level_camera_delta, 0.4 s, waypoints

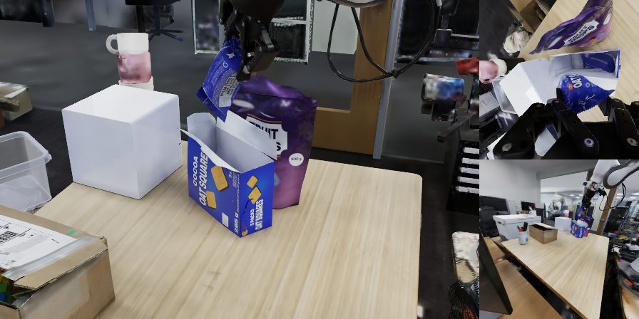R -5 232 781, -22 87 44, 41 50 -76, 51. Camera 532, 0 46 89, 100 0 0

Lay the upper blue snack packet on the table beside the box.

R513533341518501515499
